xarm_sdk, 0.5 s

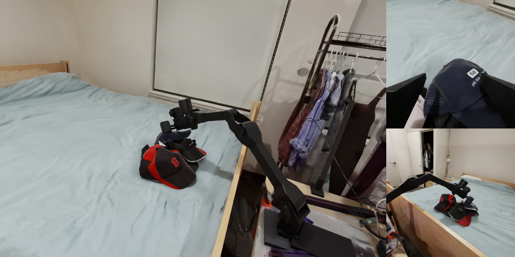R 583 -356 143, 71 -43 -55, -52 -85 0, 86. Camera 212 536 592, 24 -88 -42, -94 -31 11
arm.set_servo_cartesian([582.7, -355.5, 142.5, -179.7, -56.4, -31.5])
arm.set_gripper_position(850)

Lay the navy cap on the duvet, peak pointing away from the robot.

arm.set_servo_cartesian([603.2, -374.2, 138.3, -179.5, -60.0, -32.3])
